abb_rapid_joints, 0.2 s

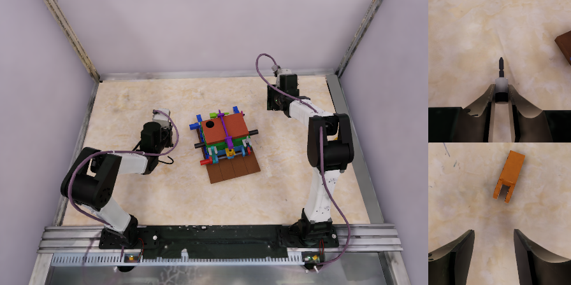R joints 7 117 80 -5 2 1, 531 -250 64, 75 6 -66, 7 -100 0, 45. L joints -18 95 32 38 -8 -3, 402 192 54, 90 -16 -42, -17 -99 0, 15. Camera -159 -17 945, 49 3 -87, 0 -100 -3
T_ROB_R: MoveAbsJ [6.5,116.5,80.3,-4.8,1.5,0.9], vmax, fine, tool0;
T_ROB_R: g_MoveTo 45.5;
T_ROB_L: MoveAbsJ [-18.5,94.9,32.4,37.9,-7.7,-3.2], vmax, fine, tool0;
T_ROB_L: g_MoveTo 14.5;

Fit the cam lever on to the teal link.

T_ROB_R: MoveAbsJ [8.1,123.1,88.5,-3.0,13.1,8.5], vmax, fine, tool0;
T_ROB_R: g_MoveTo 46.1;
T_ROB_L: g_MoveTo 0.0;
